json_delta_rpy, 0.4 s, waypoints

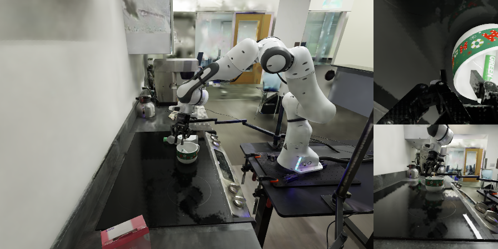R 622 -102 102, 19 34 -92, -89 45 -2, 39. Camera 621 831 649, -4 -91 -42, -100 5 0

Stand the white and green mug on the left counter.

{"arm": {"position": {"x": 6.7, "y": 10.0, "z": -28.3}, "rotation": {"roll": 0.1, "pitch": 1.7, "yaw": -0.5}}}
